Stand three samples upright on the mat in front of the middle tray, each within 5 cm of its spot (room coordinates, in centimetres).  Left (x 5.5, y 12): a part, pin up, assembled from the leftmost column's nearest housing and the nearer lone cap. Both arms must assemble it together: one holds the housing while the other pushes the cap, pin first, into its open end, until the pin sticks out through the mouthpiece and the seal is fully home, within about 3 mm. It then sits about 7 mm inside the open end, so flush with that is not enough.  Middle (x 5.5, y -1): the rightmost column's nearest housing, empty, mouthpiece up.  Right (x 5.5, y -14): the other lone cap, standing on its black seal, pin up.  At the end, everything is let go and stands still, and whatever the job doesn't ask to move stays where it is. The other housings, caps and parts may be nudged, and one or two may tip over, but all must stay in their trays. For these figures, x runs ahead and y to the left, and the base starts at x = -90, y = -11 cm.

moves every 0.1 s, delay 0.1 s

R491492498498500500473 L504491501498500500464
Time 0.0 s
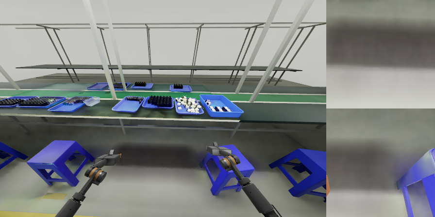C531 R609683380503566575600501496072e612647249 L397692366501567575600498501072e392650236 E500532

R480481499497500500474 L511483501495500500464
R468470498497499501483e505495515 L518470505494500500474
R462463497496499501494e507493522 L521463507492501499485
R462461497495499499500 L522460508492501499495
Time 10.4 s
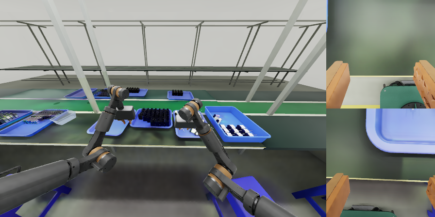C532 R535617365499591540600500500047e566612299 L435616379500598521600500501036e423602312 E500532

B519498499
B519498499
B519498500
B519498500
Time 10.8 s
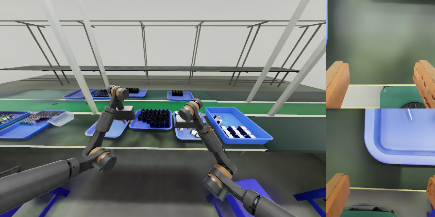C533 R533617361500591540600500499047e563611295 L433616376501598521600500499036e419602309 E500532

B519498499
B520497499
B520497499
B520497499
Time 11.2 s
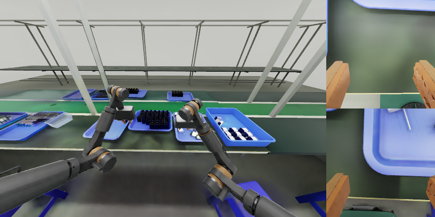C532 R538612366500591540600500500047e569607299 L438612379500598521600500500036e425598312 E500532

B520498499
B519498500
B519498500
B519498499
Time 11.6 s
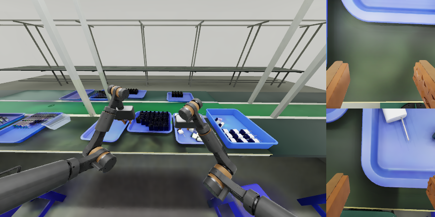C532 R534612366500591540600500498047e563607299 L434612381501598521600500499036e420598314 E500532

B519498499
B519498499
B519498500
B519498500
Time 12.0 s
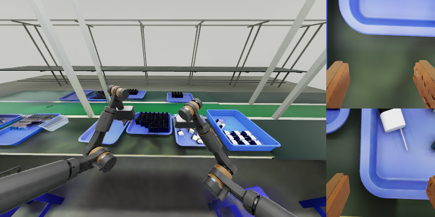C532 R535610365500591540600500500047e566605299 L435610379500598521600500500036e423596312 E500532

B520498499
B520497499
B520497499
B519497499
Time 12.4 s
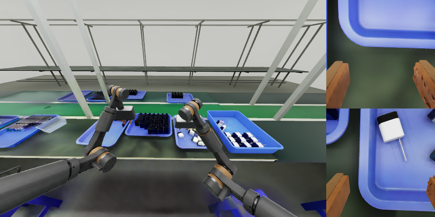C532 R536616368500591540600500500047e566611301 L435616382500598521600500500036e423602314 E500532

B519498499
B519498499
B519498500
B520498500
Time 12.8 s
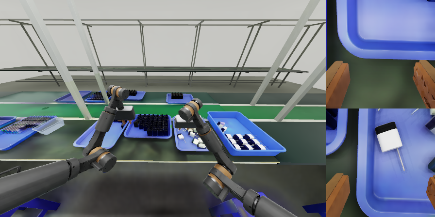C532 R538612362500591540600500500047e568607295 L437611376500598521600500500036e425597309 E500532

B520498499
B520498499
B519498499
B519498500
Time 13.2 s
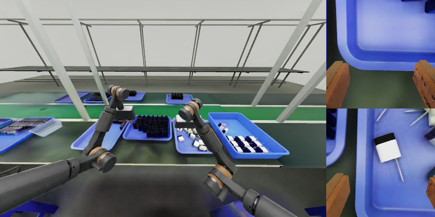C532 R535614366500591540600500500047e566609300 L435614380500598521600500500036e422599313 E500532

B519498500
B519498499
B519497499
B519497499
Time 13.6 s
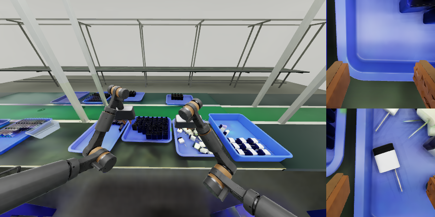C532 R535614369500591540600500500047e566609303 L435613383500598521600500500036e422599316 E500532

B519497499
B520498499
B520498500
B520498500
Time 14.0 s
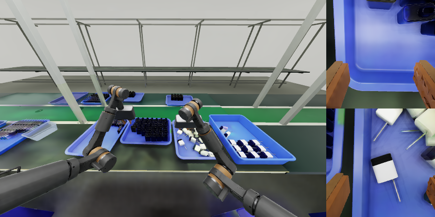C532 R535614366499591540600500500047e565609299 L434614379500598521600500501036e422600312 E500532

B520498499
B519498499
B519498499
B519498499
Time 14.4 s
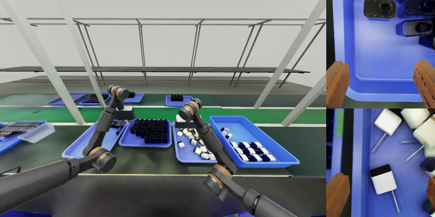C532 R537613366500591540600500500047e567608299 L436612379500598521600500500036e424598312 E500532

B514498500
B509498500
B505499500
hold
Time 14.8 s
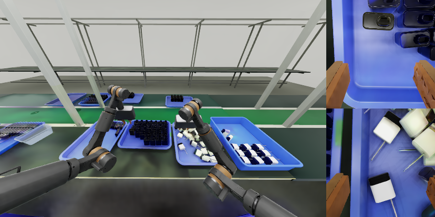C532 R535615364499591540600500501047e566610298 L434614376500598521600500502036e423600309 E500532

hold
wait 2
L501502502499501501500e500498501
L502507508497501501500e499493504
L502512513495502501500e498487507
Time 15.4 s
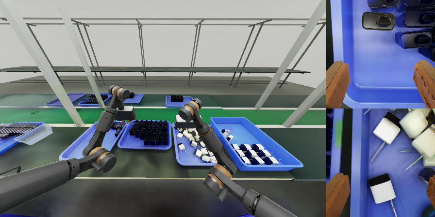C532 R535615364499591540600500501047e566610298 L435616377500598520600500501036e423599309 E500532

L502517515493503501500e497483508
L502521515491502501500e496480509
L500521512491502501500e496479509
L499519508492501500500e496481508
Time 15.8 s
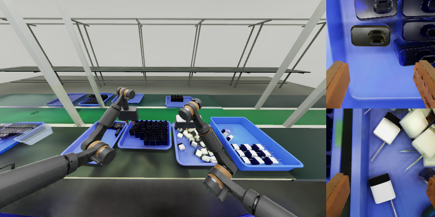C532 R535615364499591540600500501047e566610298 L437624383499600508600501497036e422593312 E500532

L499516505494500499500e497485506
L498509503496500500500e499490503
L499503501e500495502
hold
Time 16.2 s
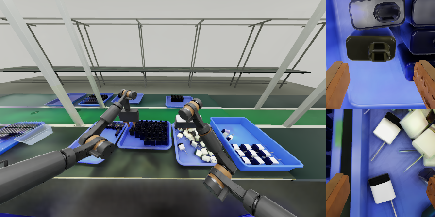C532 R535615364499591540600500501047e566610298 L436630385500600500600500497036e421587314 E500532

hold
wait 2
R499509499497498498500e500500500
R498528494488490495500e502500501
R499546487479483494500e503500502
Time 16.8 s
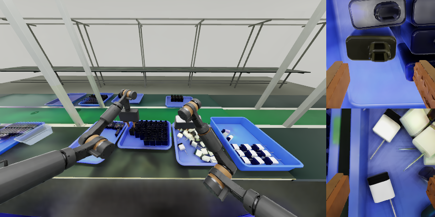C532 R534618363500593536600498506047e567610298 L436630385500600500600500496036e421587314 E500532

R500552481475481496500e503501501
R500546478477483498500e503501501
R501529485485489499500e503500501
R501510494494496500500e501500501
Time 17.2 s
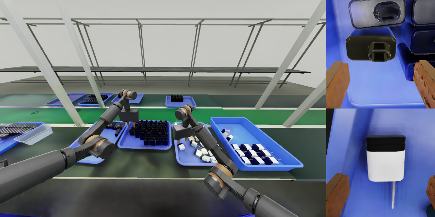C532 R534638355500600503595499532047e567610298 L436630385500600500600500496036e421587314 E500532

hold
hold
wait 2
R502505497
R504509493
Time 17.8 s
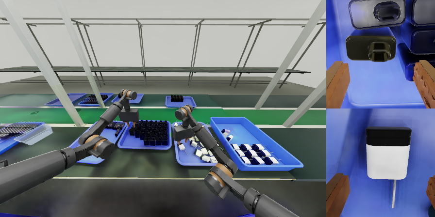C532 R534640354500600500594500534047e568610298 L436630385500600500600500496036e421587314 E500532

R502507494
R500509498e510504501 L500505500
R500512500e513505502 L499510501
R503514501 L499512501
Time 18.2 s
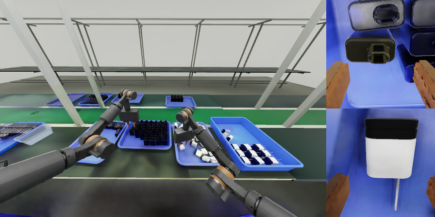C532 R535643352499600500594501534047e570613297 L436631385500600500600500496036e421587314 E500532

R501514500 L499513500
R500514499 L499513500
R500510500 L499509500
R501508500e510502502 L499508500
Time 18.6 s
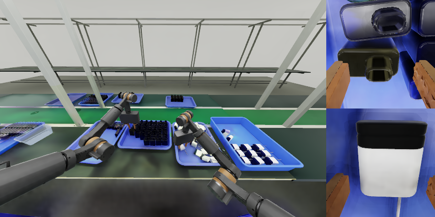C532 R535649352499600500594501534047e573615296 L436636385501600500600499496036e420589314 E500532

R501509500e511502502 L500509500
R502506501 L500506500
R500503499 L500503500
R500501499500500500460 L500501500500500500463
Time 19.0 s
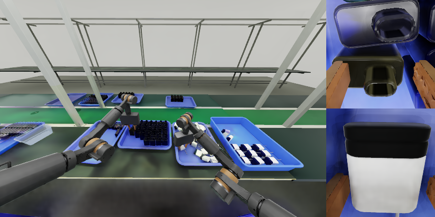C532 R535652352500600500594500534047e575616296 L436639385501600500600499496036e420591313 E500532

R500500500500500500460 L500500500500500500463
R500500500500500500463 L500500500500500500473
R500501500500500500464 L500500500500500500483
R500501500500500500464 L500501500500500500483
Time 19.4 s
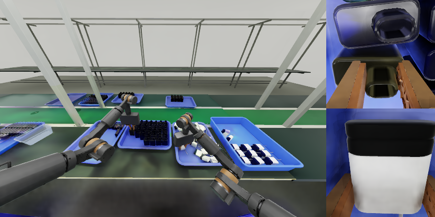C532 R535652352500600500594500534037e575616296 L436639385501600500600499496017e420591313 E500532

L500501500500500500483
R503500495
R507500490
R508500489e512508497
R508500489e514507498
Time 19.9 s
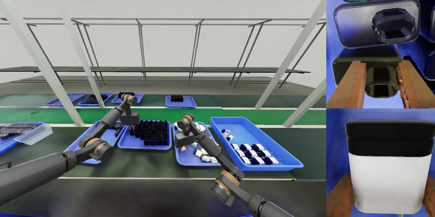C532 R537652349499600500594501534037e576618295 L436639385500600500600500496017e420591313 E500532

R507500493 Le494501501
R503501498500500500514 Le495501501
R500501500500500500510
R500500500500500500507
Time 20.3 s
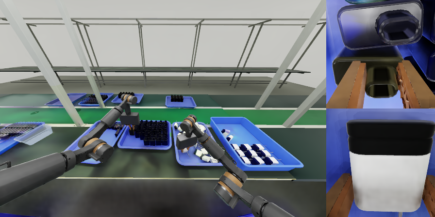C532 R539652347499600500594500534043e580620294 L435639386500600500600500496017e419591314 E500532

hold
hold
hold
R498501505
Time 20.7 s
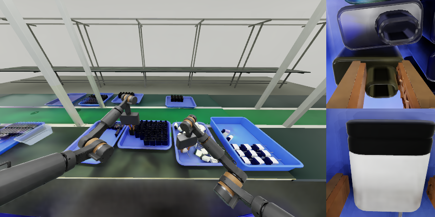C532 R539652347499600500594500534047e579619295 L436639386500600501600500496017e419591314 E500532

R496501511
R496500513
R496500513
R496500513
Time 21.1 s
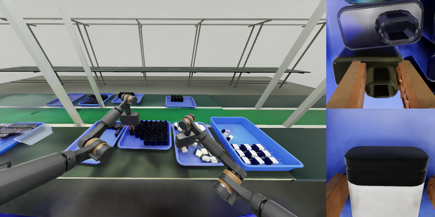C532 R538652351500600500594500534047e579617297 L435639386500600500600500496017e419591314 E500532

R496499511
R498499505500500500460
R500500501500500500460e504498503
R500500500500500500463e505498503
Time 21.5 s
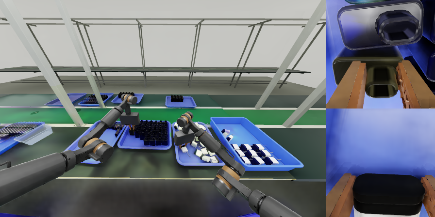C532 R536652355500600500594501534037e578614299 L435639386500600500600500496017e419591314 E500532

R501500500500500499464
R500500500500500500464
R500494499 L500493500
R501488497 L500487500
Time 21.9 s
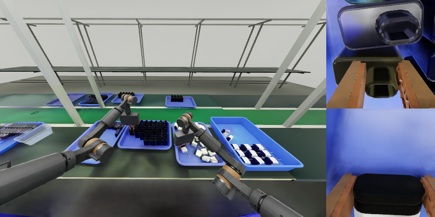C532 R536652354500600500594500535037e578613300 L435639385500600500600500496017e419590314 E500532

R501474497 L499474499
R501463497 L499462498
R491463497501507501490 L501464486
R481466497502514502490 L502469474
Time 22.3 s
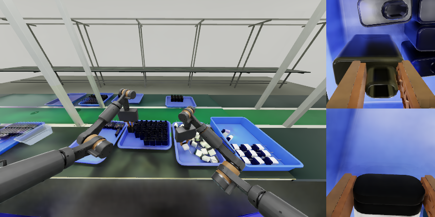C532 R536640353500600500595500532037e577610302 L435626383500600500600500496017e419587315 E500532

R483474497502512502490 L508478476
R489482497501510502490 L513484480
R494492499500505502490 L509492489
R498499500 L503499498
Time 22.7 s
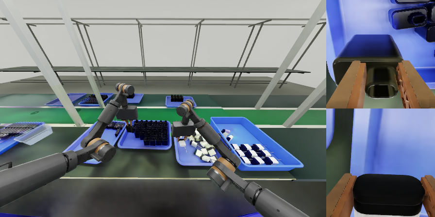C532 R531630352497600502599503515037e572605303 L438617374500600500600500496017e422590313 E500532

Re496501498
Re496501498
hold
hold
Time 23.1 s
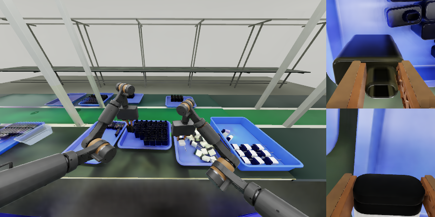C532 R530629352496600502599504515037e571605303 L439617373500600500600500496017e423591313 E500532

hold
hold
R498499499501505500490 L504501497505504497490
R496498499501510501490 L508502493509508494490
R495499499501510502490 L509504491509509493490
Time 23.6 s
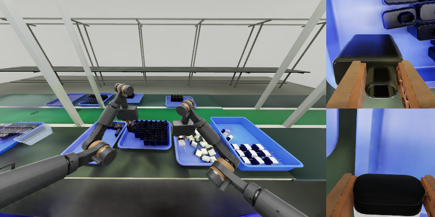C532 R530629352496600503600504509037e570605302 L440617373504600506600497492017e423594311 E500532

R496499500501510502490 L509504491510509493490
R496498499501510502490 L509504491510509494490
R495498499501510502490 L509504491510508494490
R495498499501510502490e489503493 L509503491510508493490
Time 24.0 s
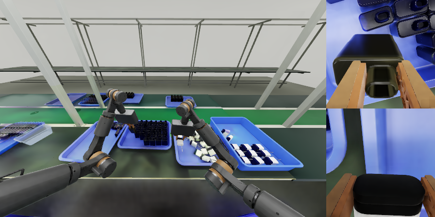C532 R528628352494600506600506493037e568606301 L444618369515597520597490477017e423606305 E500532

R495498499501510501490e488503493 L509504491510509494490
R494499498500509502490 L509504491510509494490
R495499499501509502490 L509504491509509493490
R495498500501510502490 L509503491509508494490
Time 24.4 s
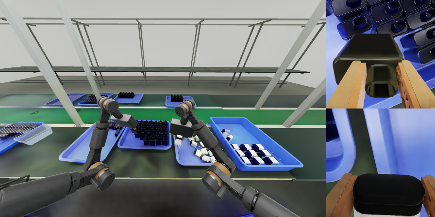C532 R526627352493599508597509478037e564607298 L448618366528590533592485463017e422617299 E500532

R495498499501510502490 L509503490510508494490
R496498499501510501490 L509504490510509494490
R495498499501510501490 L509504491510509494490
R495498499501510502490 L509503491510508493490
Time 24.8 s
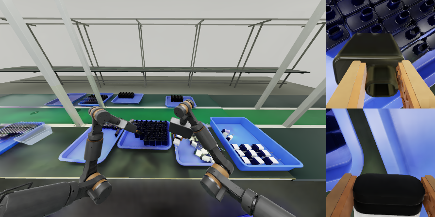C532 R524626351492599511592511463037e562608297 L452619362541581542584484448017e420626291 E500532

R495499499501510502490 L509503490509508493490
R495499499501510502490e489502493 L508503490509509494490
R495498499501510502490e489501492 L508504490510509494490
R495498499501510502490 L509504490510508494490
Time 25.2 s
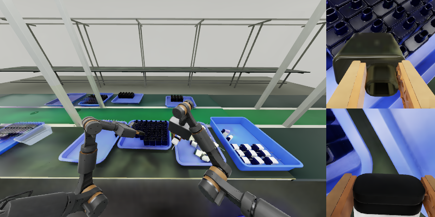C532 R523625351492599515584515449037e559609294 L457619359555569547574486435017e417634282 E500532

R495498499501510502490 L509504490509508494490
R495498499501510502490 L508504490509508494490
R495499499501510501490 L508503490510508494490
R496499499501510501490 L508504490510509494490
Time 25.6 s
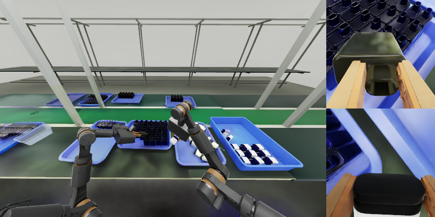C532 R521624351491598518575518436037e556609292 L461620355567555549564491424017e414641271 E500532

R495498499501510502490 L508504490509509494490
R495498499501510502490 L508503490509508494490
R495498499501510502490 L508503491510508494490
R496498499500510502490 L508504491509508493490
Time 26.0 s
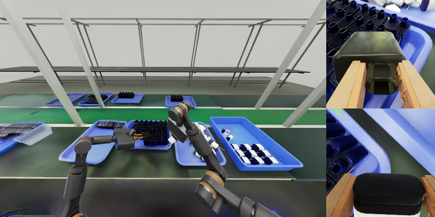C532 R519624351492597521563521425037e553609290 L465620351579540547552498415017e411645262 E500532

R496499499500509501490 L508504490509508494490
R497499499501505501490 L504503494505504497490
R497499499501505501490 L503503495504504497490
R497499500501508501490 L506501493508507495490
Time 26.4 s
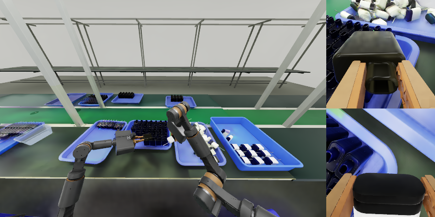C532 R517623351492597523553523418037e551609289 L468620347586529543543505410017e408648255 E500532

R497499499500506501490 L504502495506505496490
R497499499500505501490 L504503495504504497490
R497499500501506501490 L505502494506505497490
R498499499501506501490 L505502495506505497490
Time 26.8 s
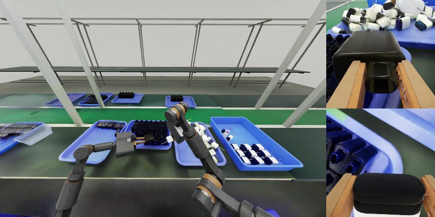C532 R516622350493597525544525414037e550608288 L471621345591519538536512407017e406649252 E500532

R498500499500504501490 L503502497503503498490
R497497500500506501490 L504497495506505496490
R496493500501509501490 L508492491510508494490
R495492499501509502490 L508493491509508494490
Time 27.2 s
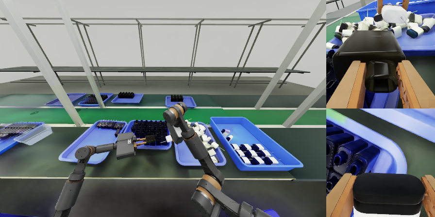C532 R515622350494596526536526411037e548608287 L473620343594512532530518406017e404649251 E500532

R495492499501510502490 L508493491510508494490
R498496500501506501490 L504496496505504497490
R499500499
hold
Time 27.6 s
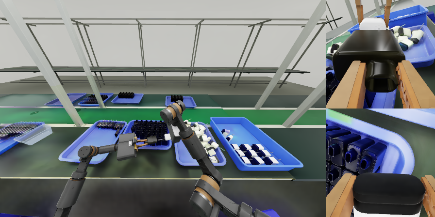C532 R513619350495596528524529407037e546606286 L476618339597501523522526406017e403649252 E500532

hold
R495500498
R489500496499500499490
R487501495
R492500497
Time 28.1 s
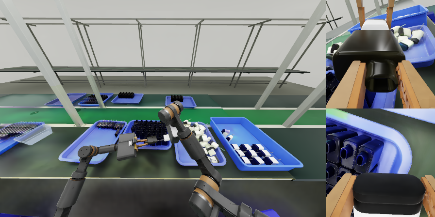C532 R511619349496596527524527407037e545606285 L476618339597501523522526406017e403649252 E500532

R492500497
R488500497
R486500497
R489501497e500496503
